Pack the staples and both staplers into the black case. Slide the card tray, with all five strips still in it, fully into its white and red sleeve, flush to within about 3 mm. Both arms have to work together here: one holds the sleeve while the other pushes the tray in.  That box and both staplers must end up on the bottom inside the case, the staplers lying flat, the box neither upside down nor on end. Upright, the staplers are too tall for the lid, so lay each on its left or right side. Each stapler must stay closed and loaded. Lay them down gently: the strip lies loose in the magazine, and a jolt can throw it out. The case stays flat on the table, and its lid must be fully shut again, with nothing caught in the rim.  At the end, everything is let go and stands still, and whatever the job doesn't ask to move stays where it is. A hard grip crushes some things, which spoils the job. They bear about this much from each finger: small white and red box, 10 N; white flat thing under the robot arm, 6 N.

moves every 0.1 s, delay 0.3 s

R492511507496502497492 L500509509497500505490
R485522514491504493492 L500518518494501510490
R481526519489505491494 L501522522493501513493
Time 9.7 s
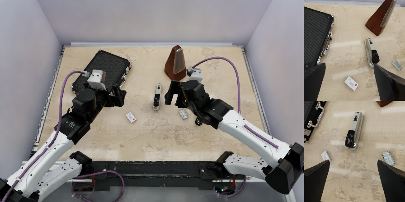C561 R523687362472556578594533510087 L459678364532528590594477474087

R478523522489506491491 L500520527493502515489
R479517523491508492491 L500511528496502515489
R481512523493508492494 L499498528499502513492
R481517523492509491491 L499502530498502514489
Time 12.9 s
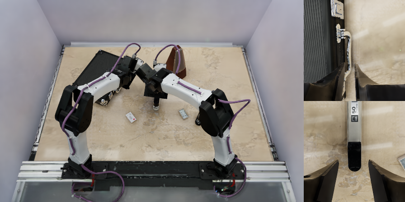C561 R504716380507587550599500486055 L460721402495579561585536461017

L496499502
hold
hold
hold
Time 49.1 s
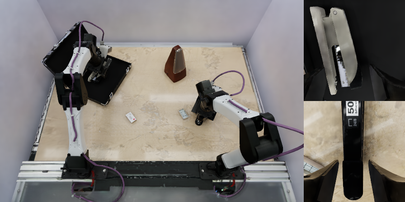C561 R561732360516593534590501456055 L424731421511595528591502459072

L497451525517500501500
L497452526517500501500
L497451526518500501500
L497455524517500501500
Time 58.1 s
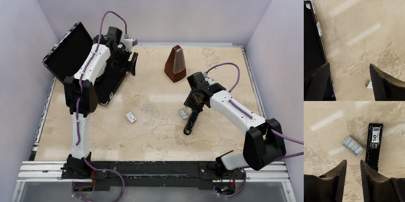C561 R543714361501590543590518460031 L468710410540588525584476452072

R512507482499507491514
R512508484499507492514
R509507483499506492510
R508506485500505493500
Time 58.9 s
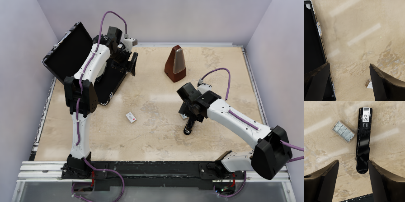C561 R543713351514588546592506461055 L468710410540588525584476452072

R509506491499505495500
R509506493499505496500
R508505496499505497500
R507505497500504498500
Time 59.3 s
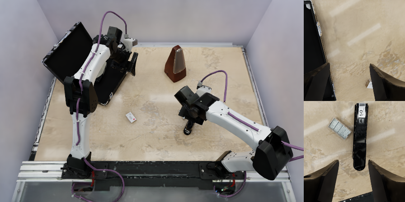C561 R543713348518587546592503460055 L468710410540588525584476452072

R506505497500504498500
R506505497500504498500
R505504498499503498500
R503502499
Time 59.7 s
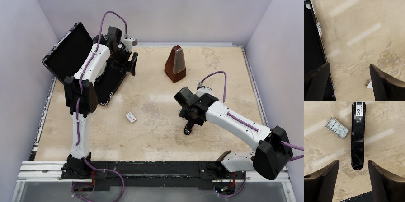C561 R544713348519587546591502458055 L468710410540588525584476452072

R502502499
R501502500
hold
hold
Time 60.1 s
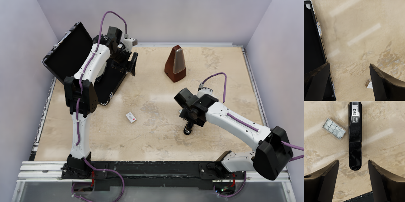C561 R545713347521587545590501456055 L468710410540588525584476452072

R500516501497500501500
R501527501495500502500
R500534502493500504500
R496527504495500505500
R490520506496498507500
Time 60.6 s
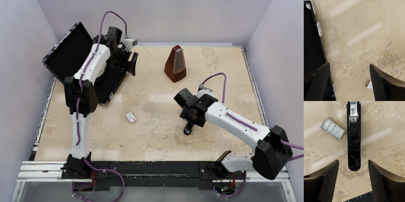C561 R546717346523587543590498456055 L468710410540588525584476452072

R487517505498497508500
R489517504497497508500
R491517503497497507500
R491513504497497507500
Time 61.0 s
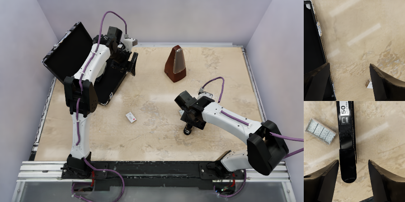C561 R547724347524589538588496453055 L468710410540588525584476452072

R490512504497496506500
R490509503498496506500
R491509503498496505500
R492510502498497505500
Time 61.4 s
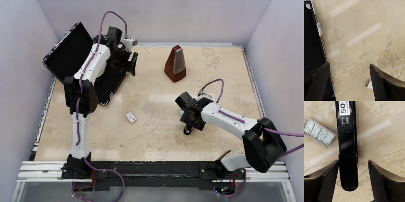C561 R547729347522591536588497453055 L468710410540588525584476452072

R493509502498497505500
R493507502498497505500
R493504502498497505500
R493502503499497505500
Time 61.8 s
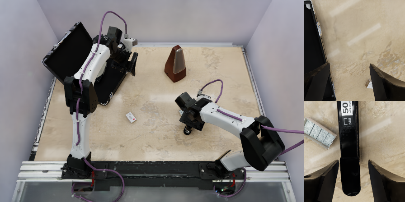C561 R546731347521591535589497454055 L468710410540588525584476452072

R493501502499497505500
R493501502499497504500
R494501501499498504500
R496501501499498503500
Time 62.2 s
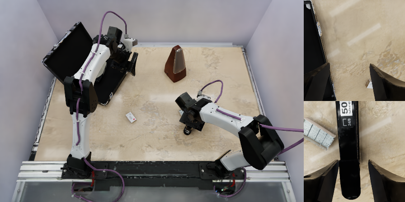C561 R546732347520592534589498454055 L468710410540588525584476452072

R498501500
hold
hold
hold
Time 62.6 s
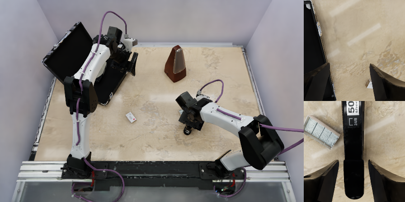C561 R545732347516593534590501456055 L468710410540588525584476452072

hold
hold
R500499500501501499460
R500500500501501499460
R500499500501501499460
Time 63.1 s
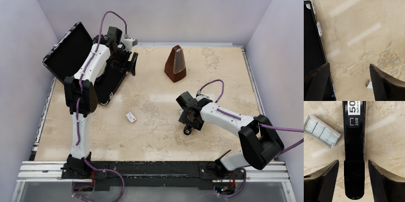C561 R545732347516593533590501456055 L468710410540588525584476452072

R501499501501501499476
R501499501501501499476
R501499501501501499476
R501489501 L509490491498500496500
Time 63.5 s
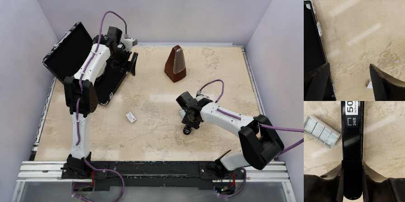C561 R545732347516593533590500456025 L468710410540588525584476452072

R501479501 L517479482497500492500
R501470501 L517479482497500492500
R500460502 L514481484497500493500
R498456505503500501490 L510483488498500495500
R498457505504500502490 L509487490498500497500
R498459504503500502490 L507489490498500497500
